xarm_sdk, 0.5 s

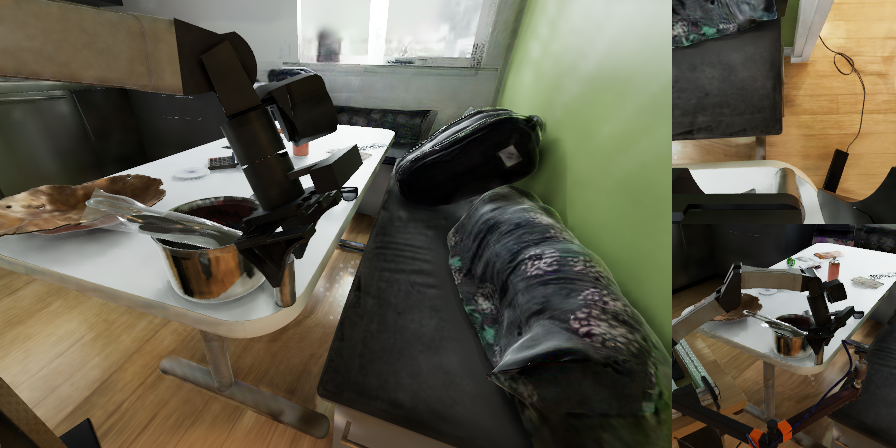R 473 -259 69, 14 -39 -91, -93 -37 2, 65. Camera 279 -505 315, 67 55 -50, 65 -76 4
arm.set_servo_cartesian([472.5, -259.1, 69.4, 179.0, -24.6, -68.0])
arm.set_gripper_position(751)

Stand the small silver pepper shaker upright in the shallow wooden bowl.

arm.set_servo_cartesian([471.5, -258.5, 68.0, 179.0, -24.6, -68.0])
arm.set_gripper_position(526)
